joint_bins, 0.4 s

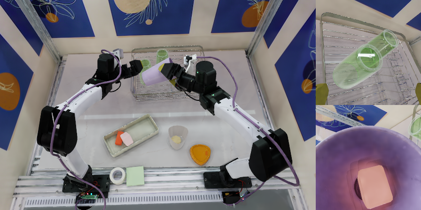R joints 25 79 59 8 -28 62, 364 -46 307, 58 79 -19, 22 -37 -90, 80. L joints -18 100 72 2 16 -30, 482 99 216, 74 -52 -43, -23 -79 57, 92. Camera -169 -18 968, 50 0 -86, -2 -100 -2

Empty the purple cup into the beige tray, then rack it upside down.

128 128 128 128 128 128 107 124 94 69 193 126 49 254
